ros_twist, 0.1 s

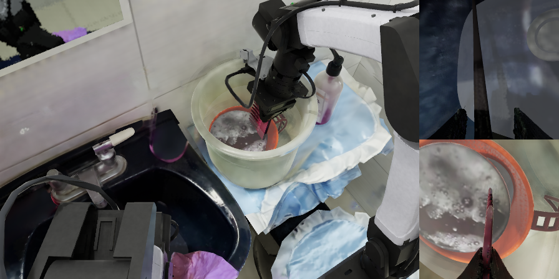R 342 -229 152, 0 20 -98, -3 -98 -20, 6. L 250 177 11, 38 37 -84, -12 -89 -45, 39. Camera 26 97 825, 42 -26 -87, -52 -85 0

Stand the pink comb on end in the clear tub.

right_twist: {linear: {x: 0.000, y: 0.000, z: 0.000}, angular: {x: 0.00, y: 0.00, z: 0.00}}
right_gripper: {position: 0.000}
left_twist: {linear: {x: -0.003, y: -0.001, z: 0.005}, angular: {x: 0.00, y: 0.00, z: 0.00}}
left_gripper: {position: 0.039}
